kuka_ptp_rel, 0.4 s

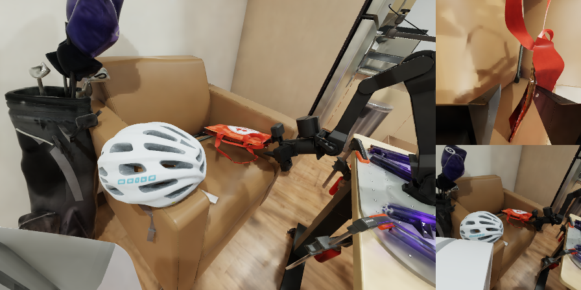R joints -1 128 35 59 -3 -93, 429 -2 -52, 83 4 -56, 56 3 83, 38. Camera 249 591 343, 47 -66 -58, -74 -65 14

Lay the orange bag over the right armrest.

PTP_REL {A1 0.19, A2 -18.37, A3 5.98, A4 -23.39, A5 0.63, A6 0.98}
GRIP(0.0)
